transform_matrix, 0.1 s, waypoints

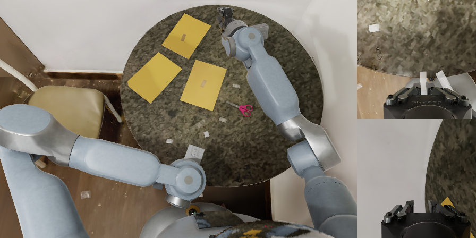R 821 -141 111, 86 11 -50, -50 -6 -86, 29. L 219 29 6, 8 -4 -100, -41 -91 0, 12. Camera 115 62 913, 34 -3 -94, -7 -100 0
right matrix: 0.123 -0.501 0.857 0.821 -0.992 -0.060 0.107 -0.141 -0.003 -0.863 -0.505 0.111; gripper: 0.029
left matrix: 0.907 -0.412 0.082 0.219 -0.410 -0.911 -0.040 0.029 0.091 0.003 -0.996 0.006; gripper: 0.012

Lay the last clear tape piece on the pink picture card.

right matrix: 0.125 -0.502 0.856 0.822 -0.992 -0.060 0.109 -0.142 -0.004 -0.863 -0.505 0.111; gripper: 0.030
left matrix: 0.907 -0.414 0.081 0.221 -0.412 -0.910 -0.040 0.029 0.090 0.003 -0.996 0.021; gripper: 0.003
